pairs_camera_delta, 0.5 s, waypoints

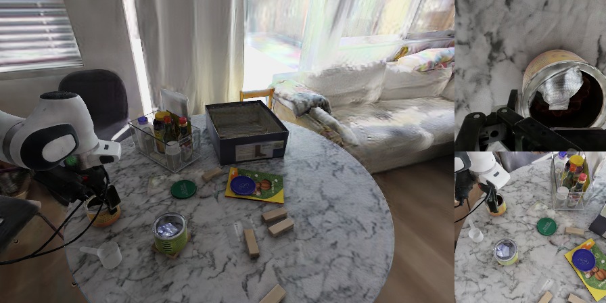R -360 162 724, -2 83 56, -86 -29 41, 90. Camera 592, 1 -82 -58

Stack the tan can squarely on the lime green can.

position x=-1 y=-2 z=+3 rotation rx=+0.6 ry=+0.6 rz=+0.3 grip=-30
